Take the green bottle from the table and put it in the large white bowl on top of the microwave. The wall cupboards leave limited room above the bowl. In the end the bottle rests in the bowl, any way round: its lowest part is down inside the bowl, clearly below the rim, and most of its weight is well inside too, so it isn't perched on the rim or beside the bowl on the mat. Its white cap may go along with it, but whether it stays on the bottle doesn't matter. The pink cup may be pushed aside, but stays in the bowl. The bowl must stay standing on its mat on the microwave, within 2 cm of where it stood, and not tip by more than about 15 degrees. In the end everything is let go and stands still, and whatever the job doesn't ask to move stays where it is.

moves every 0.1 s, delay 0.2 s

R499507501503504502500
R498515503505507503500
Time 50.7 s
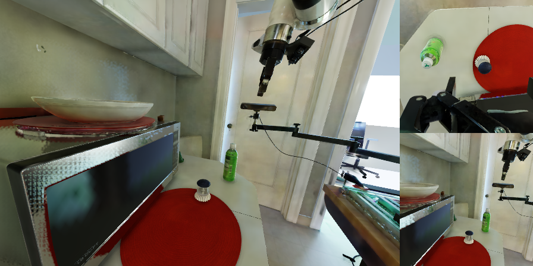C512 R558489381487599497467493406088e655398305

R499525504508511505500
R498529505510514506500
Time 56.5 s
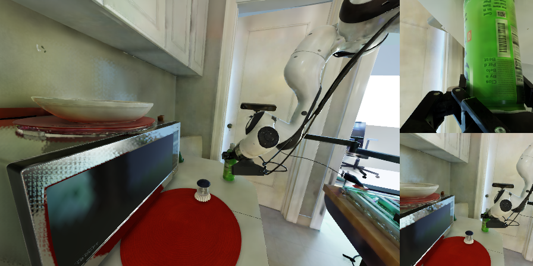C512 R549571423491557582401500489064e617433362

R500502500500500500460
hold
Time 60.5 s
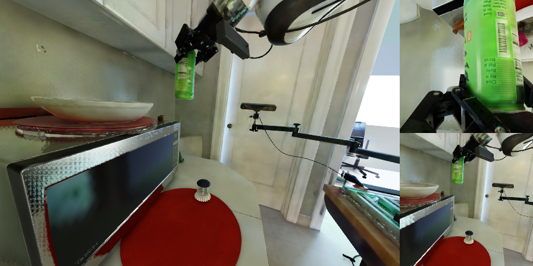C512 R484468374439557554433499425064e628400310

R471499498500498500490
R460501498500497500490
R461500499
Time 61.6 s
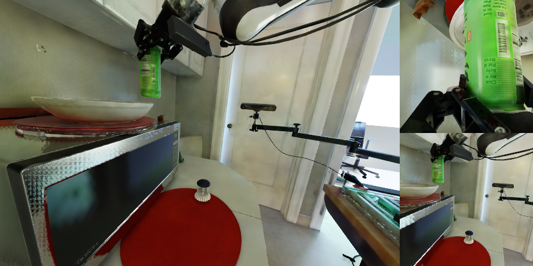C512 R453469371436558550438500421064e609414333

R461503498500498500490
R471502500e476519502
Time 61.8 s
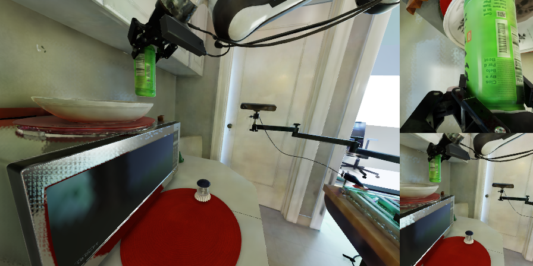C512 R448469370435557550439500420064e604418335

R474500500501499501490e478517497
R471502498501498500490
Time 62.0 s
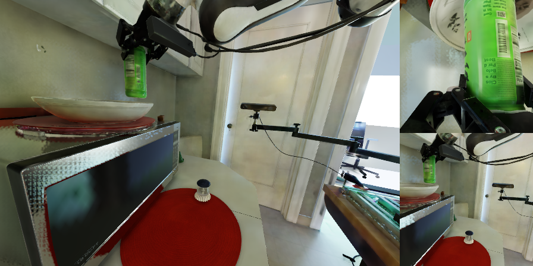C512 R440471370435558549440500420064e599422336

R462507497
R472507500500499500490
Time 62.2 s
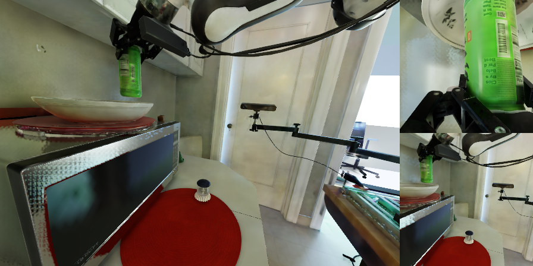C512 R435470369434557548441500419064e594427336

R477508500
R477513499
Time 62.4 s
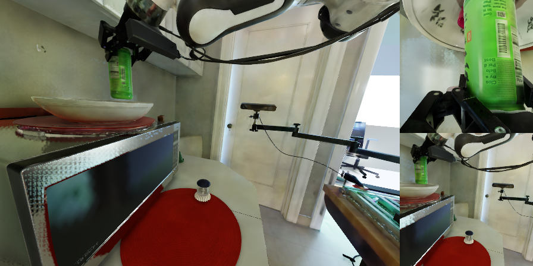C512 R428474369434558547442500418064e589432336

R471521498
R477515499
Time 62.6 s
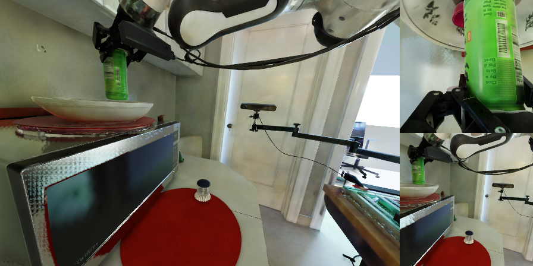C512 R425476369434558547442500418064e585438335

R489510502
R497511502
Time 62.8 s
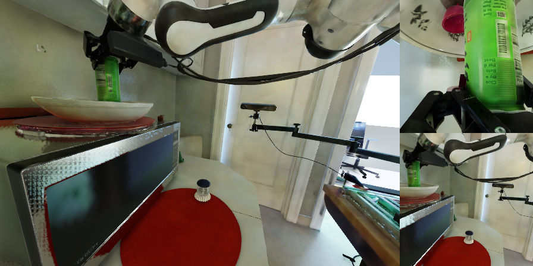C512 R419481368433558547442500418064e580444334

R497517500
R496514500
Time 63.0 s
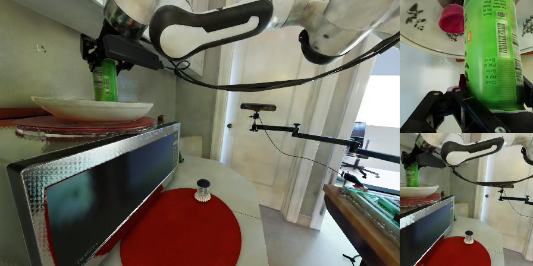C512 R419483368434558548442501419064e579446333

R497508501
R498506500
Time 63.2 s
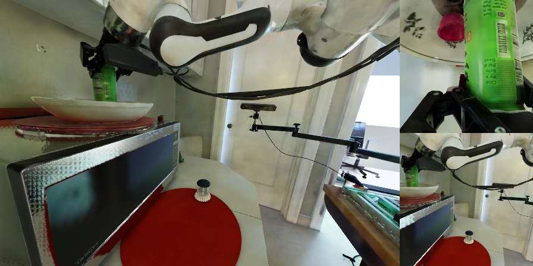C512 R418487368434558547442500418064e578448333

R498506499
R498505500
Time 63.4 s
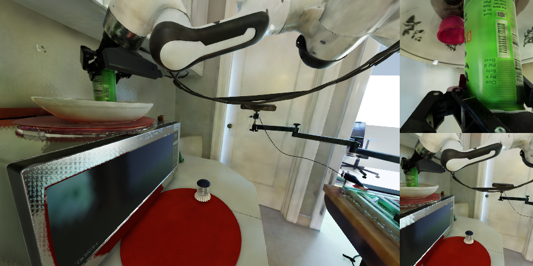C512 R418488368434558547442500418064e578448333

R497505500
R497506500
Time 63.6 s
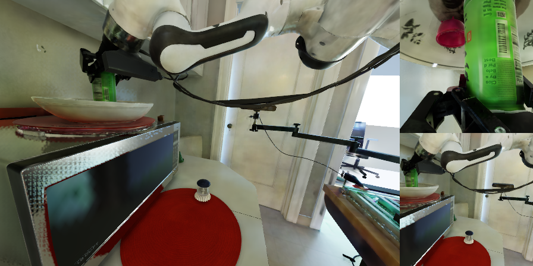C512 R418490368434558547442500418064e578449333

R498505500
R499504500
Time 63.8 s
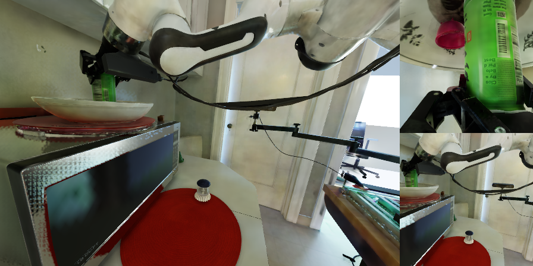C512 R417490368433557548442500418064e577450333

R500504500
R500504500
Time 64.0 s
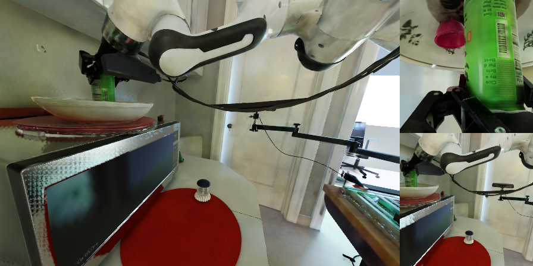C512 R417490368433557548442500418064e577450333

R500504500
R500504500
R500504500
R500504500
R500504500
R500503500500500500524
R500502500500500500524
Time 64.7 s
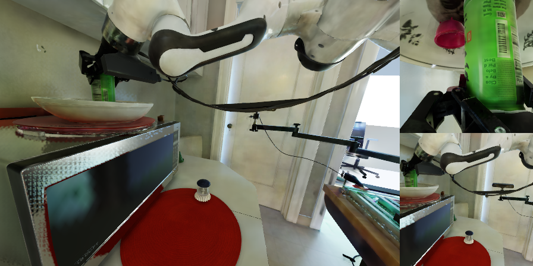C512 R417490368433557548442500418064e577450333

R501501499500500500524
R502499498500500500517
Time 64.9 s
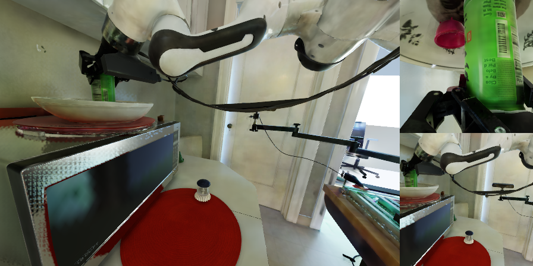C512 R417491368433557548442501418070e577450333

R507493495500500500509
R512491492
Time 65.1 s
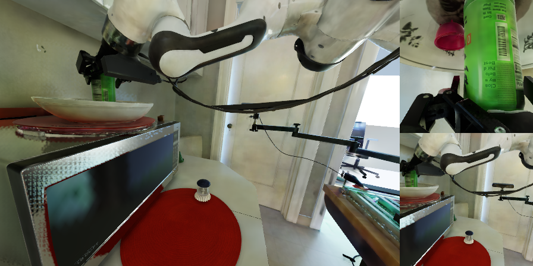C512 R417491368433557548442500418088e577449333

R521481487
R526474483
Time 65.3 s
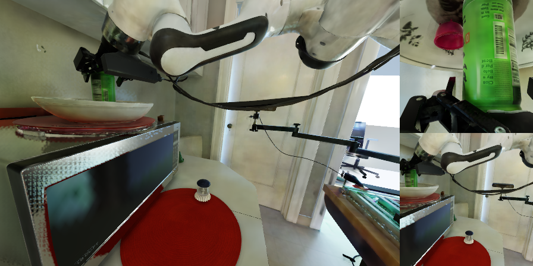C512 R419489366433558548442500418088e579446333

R528468482
R526469483
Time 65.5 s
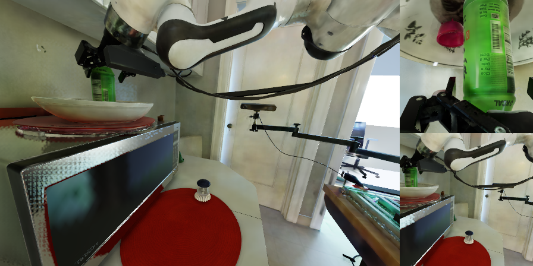C512 R424483363433557548442500418088e584438333

R520467486
R516464489
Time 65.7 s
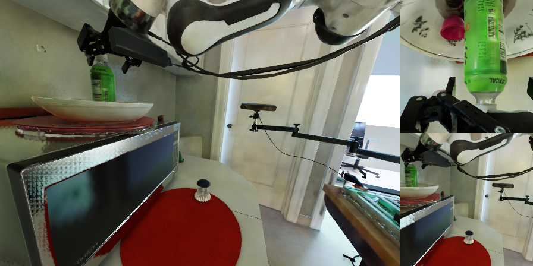C512 R429477359433557548442501418088e589431333

R509478495
R503495499
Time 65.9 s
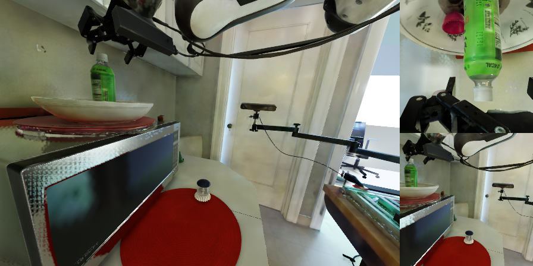C512 R432469357433557548442500419088e592426331

R499506501
hold
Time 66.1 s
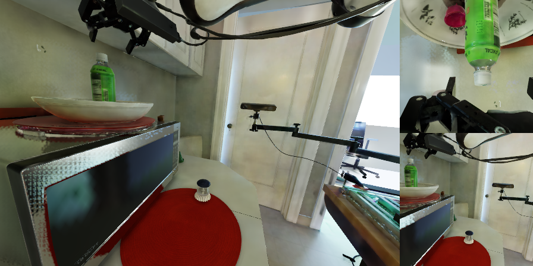C512 R433467357434558548442501419088e593425331

R500497500
R500498499
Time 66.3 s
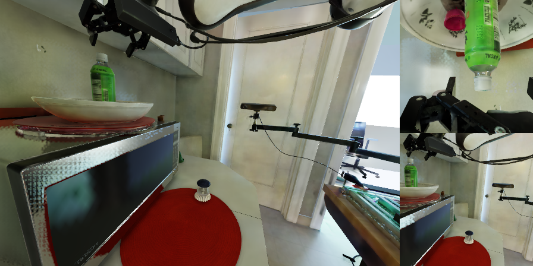C512 R433468357434558547442500419088e593425331

hold
hold
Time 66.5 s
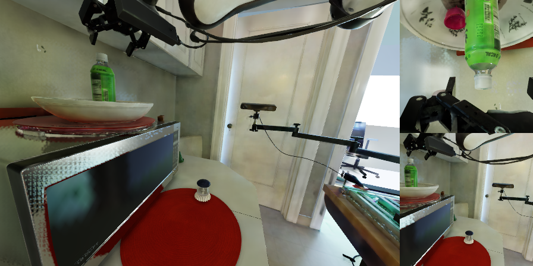C512 R433467357433558548442500418088e593425331

hold
hold
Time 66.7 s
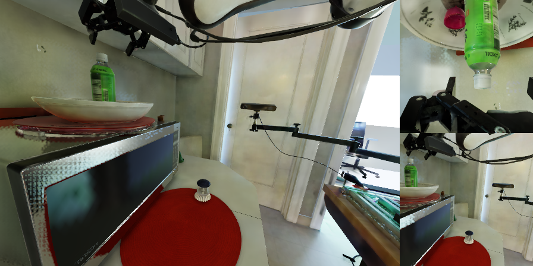C512 R433468357433557548442501418088e593425331

hold
hold
